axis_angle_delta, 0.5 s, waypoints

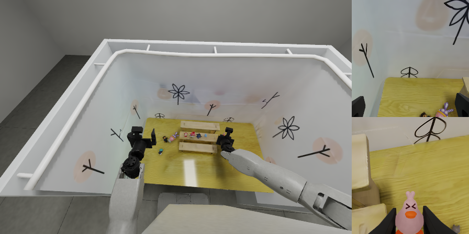R 535 -274 143, 75 -22 -62, -28 -96 1, 27. L 452 235 391, 94 -3 -33, -3 -100 1, 89. Base. Head 0 58. Camera 161 62 988, 54 1 -84, 2 -100 -1

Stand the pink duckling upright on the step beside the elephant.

right position: -1.2 6.9 1.2; rotation: -0.17 -0.87 0.46 22.7; gripper: 2.1
left position: 0.0 0.0 0.0; gripper: 9.0
head: 0.0 0.1
